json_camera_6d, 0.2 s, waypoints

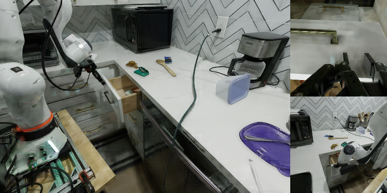R -301 -100 1027, 40 67 62, -47 -43 77, 31. Camera 404, -1 -83 -56
{"arm": {"position": [-0.301, -0.100, 1.027], "rotation": [-0.787, 0.599, -0.147, -0.473, -0.434, 0.767], "gripper": 0.031}}

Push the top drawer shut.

{"arm": {"position": [-0.247, -0.112, 1.055], "rotation": [-0.781, 0.614, -0.119, -0.464, -0.441, 0.768], "gripper": 0.032}}
